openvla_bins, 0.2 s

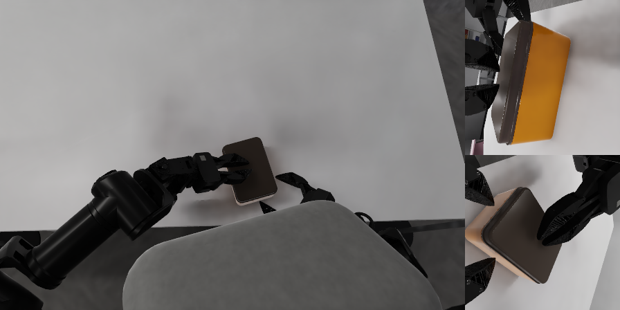R 97 93 845, -69 -31 65, 55 -80 21, 76. L 38 32 820, 78 -7 62, -38 -84 38, 17. Camera 885, 0 -29 -96

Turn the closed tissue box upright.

128 128 128 128 128 128 209 128 128 127 129 128 128 44
